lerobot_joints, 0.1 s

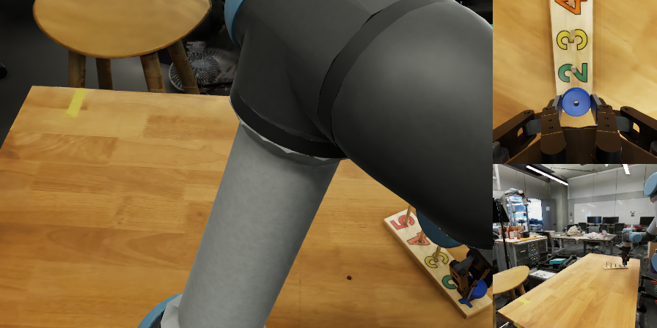R joints -235 -72 126 -145 -90 -88, 377 -301 51, 1 -1 -100, 55 -84 1, 35. Camera -194 -3 865, 69 7 -72, 10 -99 0
{"j1.pos": -234.7, "j2.pos": -71.8, "j3.pos": 126.2, "j4.pos": -144.9, "j5.pos": -89.9, "j6.pos": -87.9, "grip.pos": 41}

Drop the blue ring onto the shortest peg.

{"j1.pos": -234.7, "j2.pos": -70.9, "j3.pos": 126.5, "j4.pos": -145.8, "j5.pos": -89.9, "j6.pos": -87.9, "grip.pos": 0}
